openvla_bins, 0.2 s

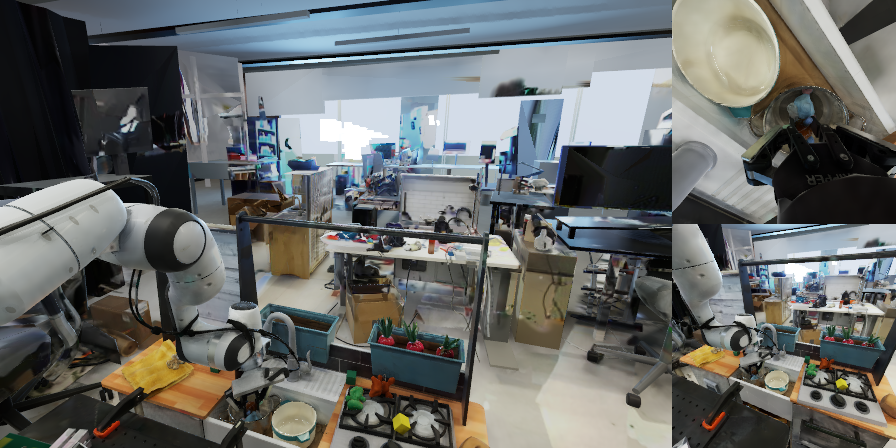R -251 553 949, -1 97 24, -87 11 -47, 34. Camera 840, 0 -97 -26

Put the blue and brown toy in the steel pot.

128 128 128 128 128 128 140
